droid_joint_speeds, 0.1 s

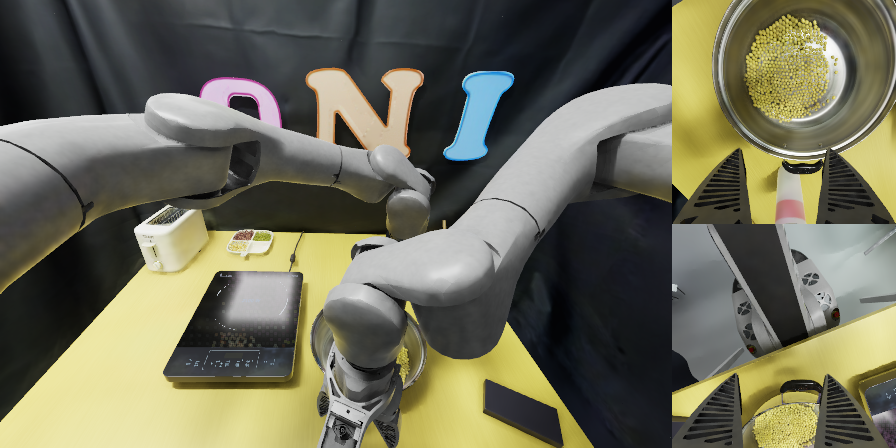R joints 31 -23 -113 -155 6 -65 66, 96 -33 148, 12 -5 -99, 40 92 0, 107. L joints -25 -1 108 -71 22 -35 -58, 374 -152 145, 25 -11 -96, 40 92 0, 107. Base. Camera -119 27 654, 86 -4 -51, -3 -100 4

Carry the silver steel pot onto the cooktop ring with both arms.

[0.00, 0.00, 0.00, 0.00, 0.00, 0.00, 0.00, 0.10, 0.00, 0.00, 0.00, 0.00, 0.00, 0.00, 0.00, 0.10, 0.048, 0.008, 0.00]
